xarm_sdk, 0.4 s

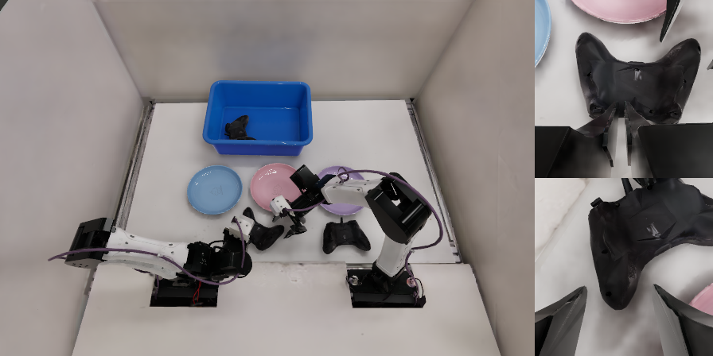R 156 16 39, -47 73 -49, 85 53 -2, 65. L 120 123 58, 82 -38 -43, -42 -91 -1, 9. Camera -175 39 967, 49 2 -87, 3 -100 -1
right.set_servo_cartesian([155.9, 16.0, 38.5, -178.1, -60.7, 120.6])
right.set_gripper_position(582)
left.set_servo_cartesian([120.4, 123.5, 58.0, -179.3, -64.5, -25.7])
left.set_gripper_position(77)

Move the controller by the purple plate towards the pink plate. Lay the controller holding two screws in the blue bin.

right.set_servo_cartesian([151.6, -9.7, 70.4, -173.5, -55.2, 113.4])
right.set_gripper_position(586)
left.set_servo_cartesian([104.4, 115.3, 87.5, -174.5, -54.9, -44.0])
left.set_gripper_position(177)
